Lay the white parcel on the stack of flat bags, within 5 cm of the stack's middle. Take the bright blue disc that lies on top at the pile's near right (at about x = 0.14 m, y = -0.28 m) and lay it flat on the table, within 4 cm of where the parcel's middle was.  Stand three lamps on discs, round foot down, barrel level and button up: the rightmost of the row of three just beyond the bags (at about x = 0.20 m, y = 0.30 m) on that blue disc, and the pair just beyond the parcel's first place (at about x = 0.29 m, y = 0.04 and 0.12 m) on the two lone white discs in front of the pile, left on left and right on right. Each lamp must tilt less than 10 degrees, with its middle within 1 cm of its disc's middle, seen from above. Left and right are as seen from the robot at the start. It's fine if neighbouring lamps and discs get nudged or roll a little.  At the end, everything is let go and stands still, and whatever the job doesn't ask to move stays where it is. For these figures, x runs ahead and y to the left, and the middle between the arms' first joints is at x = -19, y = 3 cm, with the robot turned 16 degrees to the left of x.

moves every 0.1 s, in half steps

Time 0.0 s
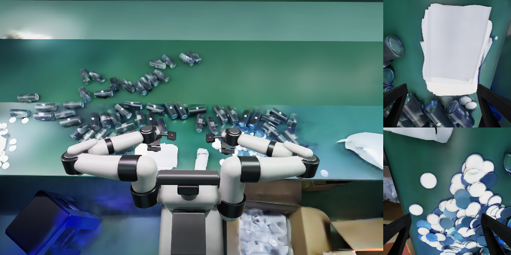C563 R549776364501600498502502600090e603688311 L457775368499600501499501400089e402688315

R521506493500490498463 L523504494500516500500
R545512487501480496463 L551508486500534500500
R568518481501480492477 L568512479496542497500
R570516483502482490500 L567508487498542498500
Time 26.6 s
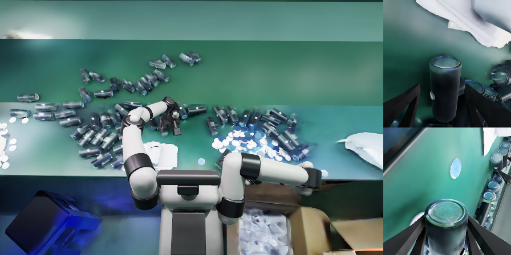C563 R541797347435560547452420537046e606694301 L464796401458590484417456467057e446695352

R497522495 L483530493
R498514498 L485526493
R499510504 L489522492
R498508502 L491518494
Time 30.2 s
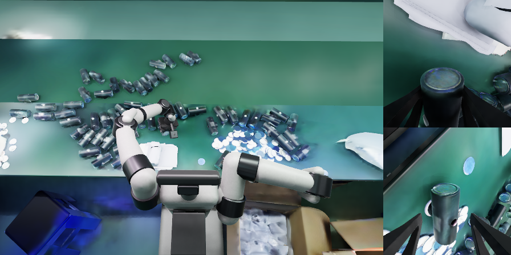C563 R549791342450578536436438546062e605681292 L464795396468594487411466469045e438690348

R494462534492486472500 L506478477506504475490
R479460555495482471500 L505478472507506473490
R483468568499482469500 L500478474506504475490
R471484562497480471500 L500480478504504474490
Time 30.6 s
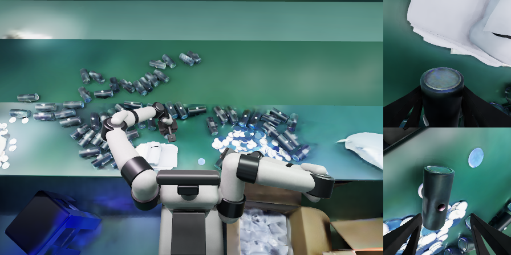C563 R548786352466590527419458540062e604679293 L468792390488599491405486473045e431685343

R462488561494478475500 L501484480505506472490
R461492564496480475500 L498486486507506473490
R467498563496480473500 L498488486506504475490
R466502559495480471500e483532580 L498488486506504475490
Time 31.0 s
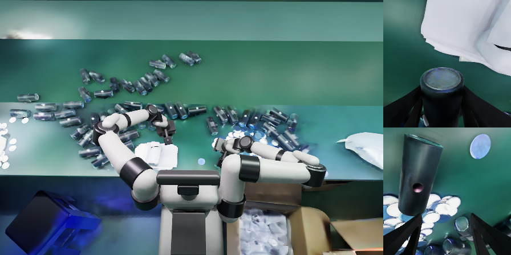C563 R543785365483597519407478528062e604687305 L470790387508600495403507478045e424683339

R461502562494480473500e473532587 L501490484505506472490
R460500558494478473500 L499492484505506472490
R460504556494478473500 L499494484505504472490
R468506543495478471500 L503492482505504472490
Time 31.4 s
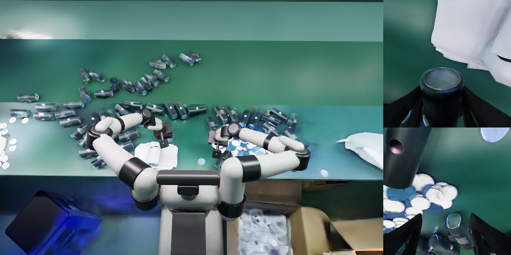C563 R538787376503599514401501514062e598693321 L471789383528596498405527483045e419683335

R472500536496480473500 L504490487505506472490
R473500528494480473500 L506488487505506470490
R476502533495480471500 L504488488505504470490
R474502532494478473500 L503490484505504472490
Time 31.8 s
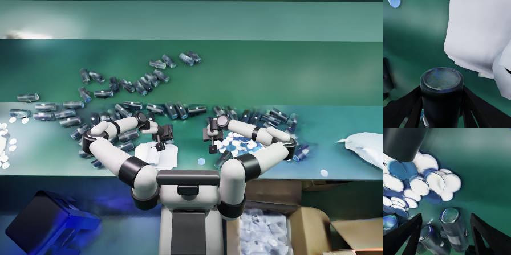C563 R536788381521597512402521501062e591698331 L473787380545589499411545489045e416685332

R473500530494478473500 L504490487505506472490
R475500530495480471500 L506488487505506472490
R473502530495480471500 L506490487505504472490
R471504528494480473500e420492552 L504490487505504472490e475528482
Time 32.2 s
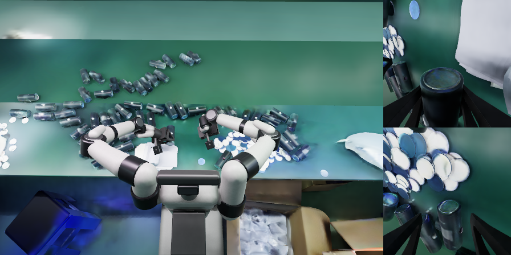C563 R534789389543589514412544485062e578701342 L476786377564577499423564496045e413689330

R473506528492480472500e413482548 L506490487505506470490e473534479
R470504536495484481500 L503492482504504474490
R467504537499490492500 L500498478501502480490
R475508530499494494500 L502494486503502484490
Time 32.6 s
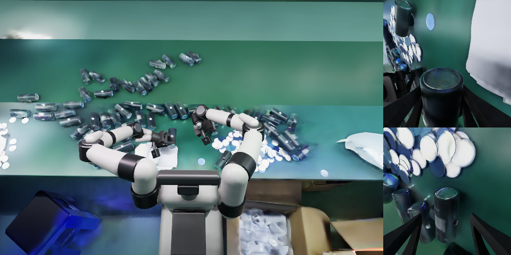C563 R530790396552584516420555476062e565700349 L477785372576564497435576499045e409695327

R482506525e448486518 L501492496504500488490e481522483
R486510510e460476512 L503488494503500494490e478520476
R491506503 L501496484
R493504503 L498504477
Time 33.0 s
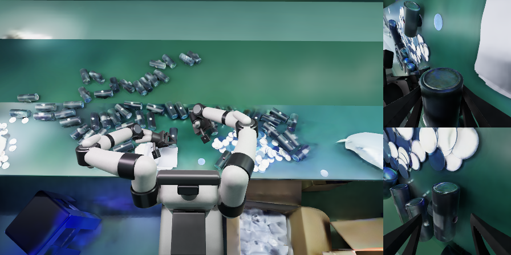C563 R530792399554583516421556475062e559699351 L479783371579561498439579502045e407698324

R496506499 L498498488500498500490
R496508499e486488502 L499494492e485510481
R496508499e483486503 L499496494e483514479
R496504499 L495502491
